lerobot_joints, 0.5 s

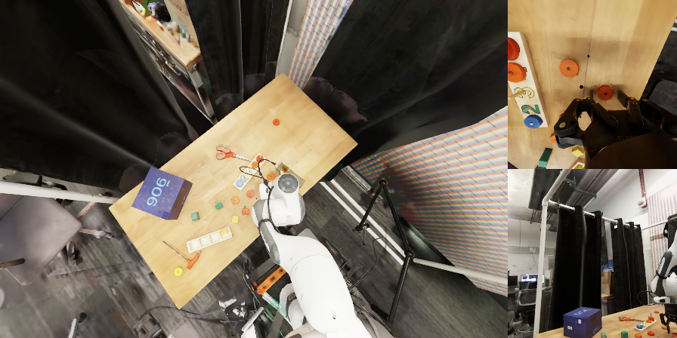R joints -8 10 -15 -136 6 145 -134, 458 -204 13, -1 0 -100, -96 -27 1, 55. Camera 443 -60 983, 19 -13 -97, -56 -83 0
{"j1.pos": -8.5, "j2.pos": 10.5, "j3.pos": -15.3, "j4.pos": -136.4, "j5.pos": 5.7, "j6.pos": 145.2, "j7.pos": -134.3, "grip.pos": 67}

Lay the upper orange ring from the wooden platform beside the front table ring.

{"j1.pos": -8.3, "j2.pos": 2.0, "j3.pos": -15.9, "j4.pos": -134.7, "j5.pos": 1.5, "j6.pos": 135.6, "j7.pos": -131.3, "grip.pos": 100}
